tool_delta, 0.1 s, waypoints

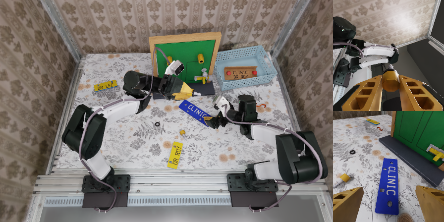R 175 850 480, -71 46 53, 56 -9 82, 79. L 57 591 406, 92 -14 -37, -23 -95 -20, 24. Camera 950, -3 87 49, 100 3 0

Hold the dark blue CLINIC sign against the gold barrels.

R474500500497497508501 L500500500499501501476
